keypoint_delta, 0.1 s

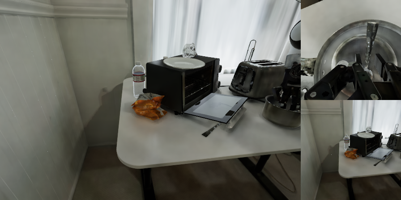R 559 310 509, -8 95 -29, -97 0 26, 25. Camera 366, 0 46 89, 100 -1 0

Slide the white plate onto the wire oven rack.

R500462502496500501505500499
